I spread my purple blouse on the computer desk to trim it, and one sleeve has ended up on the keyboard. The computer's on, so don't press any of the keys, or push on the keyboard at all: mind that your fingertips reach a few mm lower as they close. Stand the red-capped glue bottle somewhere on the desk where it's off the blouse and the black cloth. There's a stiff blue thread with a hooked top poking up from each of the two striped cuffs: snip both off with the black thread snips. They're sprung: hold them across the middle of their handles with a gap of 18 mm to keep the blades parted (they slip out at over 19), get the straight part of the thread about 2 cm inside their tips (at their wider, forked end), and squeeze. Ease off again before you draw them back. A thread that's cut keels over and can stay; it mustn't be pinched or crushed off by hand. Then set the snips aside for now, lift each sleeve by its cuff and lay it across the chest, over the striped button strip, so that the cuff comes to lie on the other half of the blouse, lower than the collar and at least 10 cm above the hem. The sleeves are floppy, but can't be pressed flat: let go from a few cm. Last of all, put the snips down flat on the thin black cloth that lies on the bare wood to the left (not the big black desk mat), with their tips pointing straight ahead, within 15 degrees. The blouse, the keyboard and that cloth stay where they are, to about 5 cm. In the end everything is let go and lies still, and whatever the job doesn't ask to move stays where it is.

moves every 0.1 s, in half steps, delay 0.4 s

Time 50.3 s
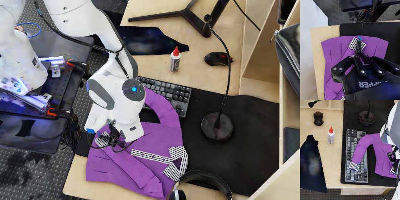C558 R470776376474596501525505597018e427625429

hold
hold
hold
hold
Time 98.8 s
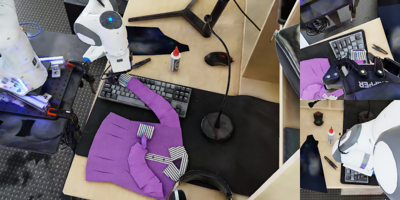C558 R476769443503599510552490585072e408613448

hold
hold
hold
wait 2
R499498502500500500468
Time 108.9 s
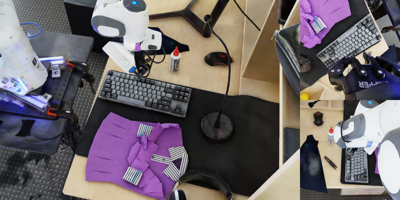C558 R492756446499600502438498578037e406612448

R523600549495512502500
R526582519495510502500
R529556505495508502500
R530532502497506501500
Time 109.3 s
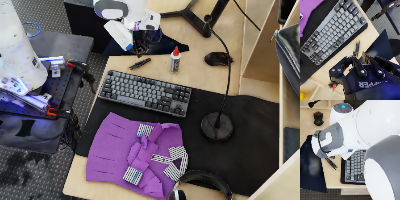C558 R492760468501600502444498583032e409614454

R530516503498506499500
R527510504
R523510503
R519512503
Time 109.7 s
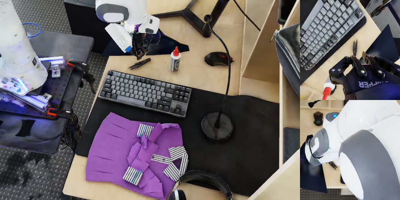C558 R492769470500600501446499584032e415617459

R513512502
R506510501
R502504501
hold
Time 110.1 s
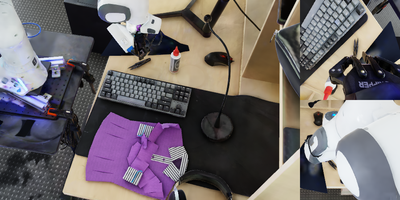C558 R494769470501600501447500585032e417618460

R498496499
R498496499
R496496498
R496496498
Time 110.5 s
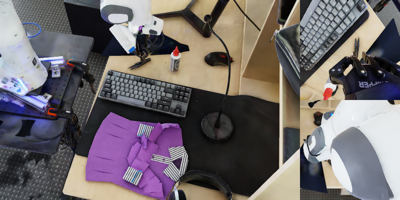C558 R495771470500600500448500585032e419619461

R496496498
R496496498
R496496498
R496496498
R497510496
R495524496
R495526496
R495536496
R498538495
R498538495
R500536496
R502534496
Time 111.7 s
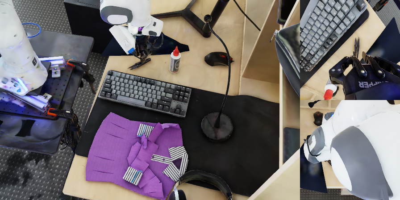C558 R495772470500600501449500586032e420619461

R502534496
R504532497
R504530497
R505524498
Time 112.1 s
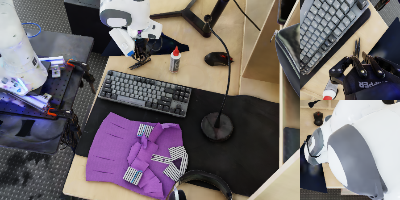C558 R494775470500600500450500586032e422621462

R507518499
R507514499
R508512502
R508512502
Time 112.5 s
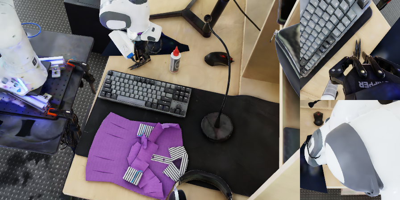C558 R494778469500600500450500586032e424622462

R506512501
R507510499
R504508500
R503504499
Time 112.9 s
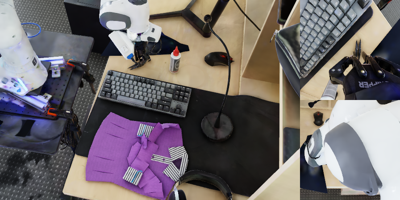C558 R494779469500600500449500586032e425623463

hold
hold
R497496501
R497496501
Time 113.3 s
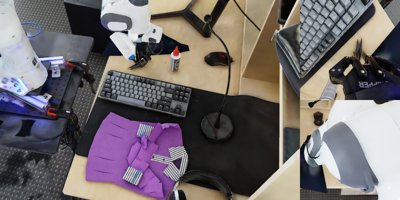C558 R495780469500600500448500585032e426624463

R497496501
R497496501
R497496501
R497496501
R498496499
R498496499500502500483
R498496499500502500483
R497496501500502500486
R497496501500502500495
R497496501
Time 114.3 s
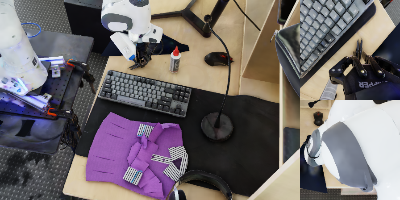C558 R495780469500600500448500585029e426624463

R497496501
R496498500
R496498500
R496484500
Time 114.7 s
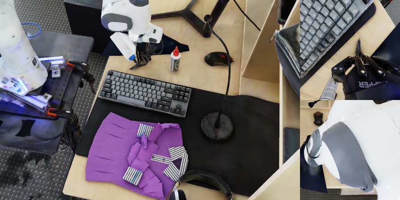C558 R495780469500600500448500585015e426624463

R496468500
R496446503
R494428504
R493440501
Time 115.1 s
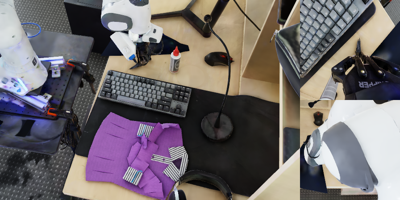C558 R495780469501600500449500586015e425623463

R492458498
R489480495
R488496492496496505500
R491502491496496505500
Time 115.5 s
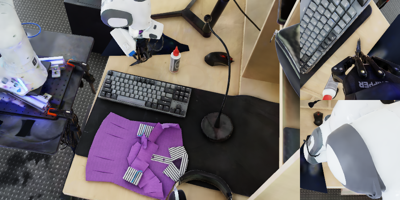C558 R496772471502600501449500586015e421620461

R493504492496496505500
R498502495
hold
hold
